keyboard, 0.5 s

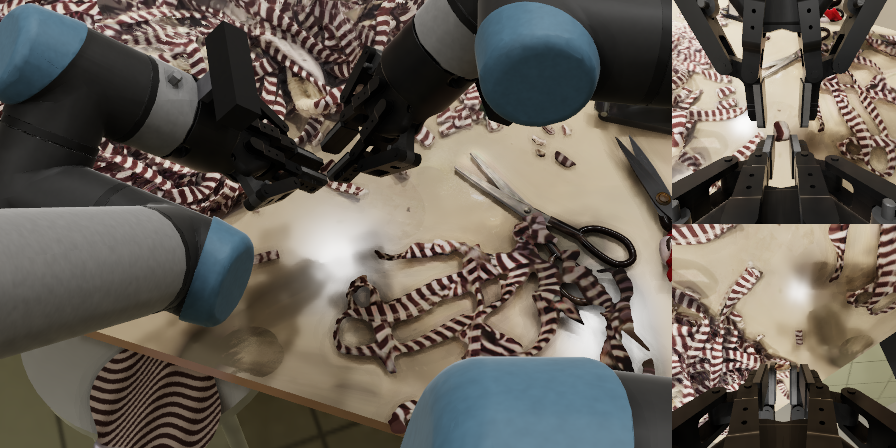R 7 637 471, -56 82 -11, 19 0 -98, 27. L -29 657 465, 70 71 13, 19 0 -98, 13. Camera 768, 0 85 52, 100 0 0

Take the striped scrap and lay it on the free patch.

R> a1 f2 L> x10
